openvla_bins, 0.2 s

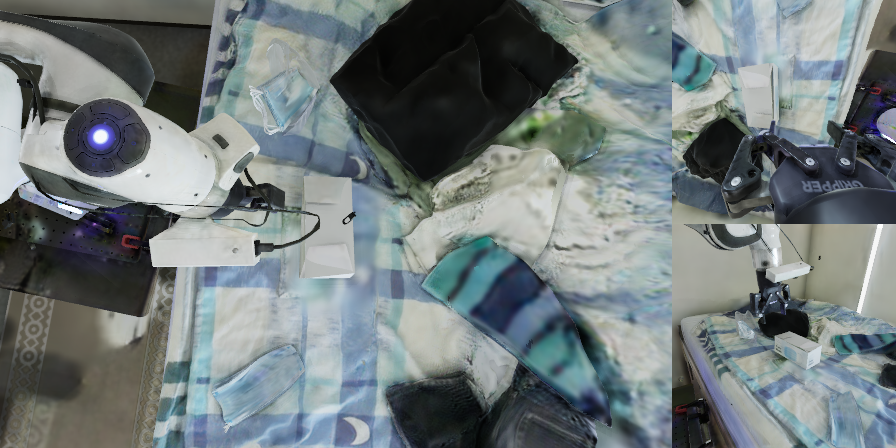R -141 -27 711, 16 15 98, -99 2 16, 87. Camera 969, 0 -15 -99

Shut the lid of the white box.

done
